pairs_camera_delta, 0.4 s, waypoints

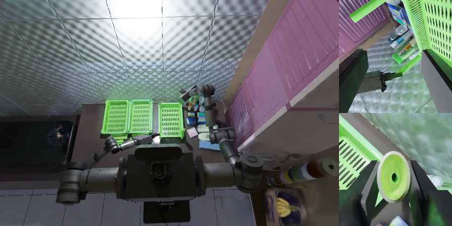R 93 -126 1450, -34 6 94, 71 -64 30, 18. L -92 149 1308, 81 -26 52, -54 2 84, 39. Camera 1419, 0 -46 -89

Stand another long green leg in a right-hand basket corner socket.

R: position x=+0 y=+2 z=+4 rotation rx=-0.1 ry=+0.2 rz=-0.1 grip=-18 | L: position x=+1 y=+3 z=+2 rotation rx=-0.8 ry=+0.0 rz=-0.2 grip=-1
